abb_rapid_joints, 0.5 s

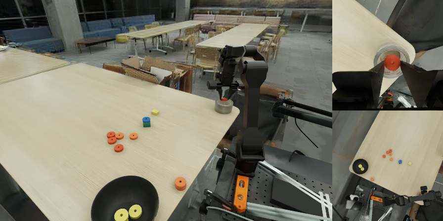R joints -75 116 102 -77 0 0, 96 -372 68, -1 0 -100, -97 -26 1, 31. Camera 159 538 515, 23 -82 -52, -96 -27 0
MoveAbsJ [-75.4,115.6,101.9,-76.6,0.4,-0.2], vmax, fine, tool0;
g_MoveTo 30.9;

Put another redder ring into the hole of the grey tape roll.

MoveAbsJ [-75.5,116.2,99.6,-73.9,0.3,0.0], vmax, fine, tool0;
g_MoveTo 0.0;
